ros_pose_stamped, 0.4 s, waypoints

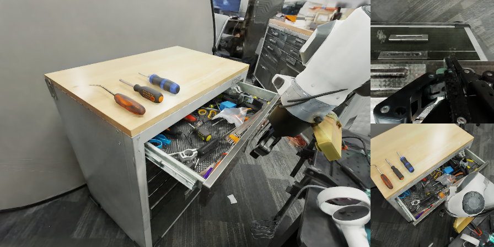R 349 201 -82, 28 -2 -96, -2 100 -3, 0. Camera 293 609 253, 48 -66 -58, -77 -63 7
pose: {position: {x: 0.3488, y: 0.2011, z: -0.0821}, orientation: {x: -0.014, y: 0.990, z: -0.013, w: 0.139}}
gripper: {position: 0.0001}

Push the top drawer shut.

pose: {position: {x: 0.4108, y: 0.2181, z: -0.0894}, orientation: {x: -0.012, y: 0.992, z: 0.003, w: 0.128}}
